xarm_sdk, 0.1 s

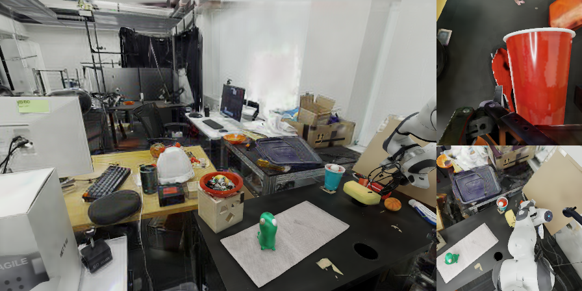R 414 -632 29, 43 -13 -89, -7 -99 11, 77. Camera 245 601 618, 72 -61 -35, -64 -77 1
arm.set_servo_cartesian([414.5, -632.0, 28.6, 172.9, -25.9, -0.7])
arm.set_gripper_position(764)

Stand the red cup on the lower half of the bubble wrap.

arm.set_servo_cartesian([417.7, -634.2, 24.6, 172.6, -23.3, -0.1])
arm.set_gripper_position(652)
